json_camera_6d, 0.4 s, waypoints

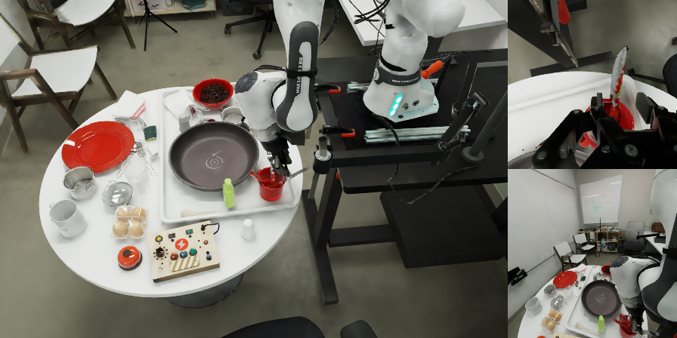R 102 -4 1188, 36 61 70, -11 78 -62, 47. Camera 1072, -1 -63 -78
{"arm": {"position": [0.102, -0.004, 1.188], "rotation": [0.925, -0.145, -0.351, -0.114, 0.776, -0.621], "gripper": 0.047}}

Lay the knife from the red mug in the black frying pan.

{"arm": {"position": [0.112, 0.021, 1.215], "rotation": [0.925, -0.146, -0.352, -0.114, 0.776, -0.620], "gripper": 0.047}}
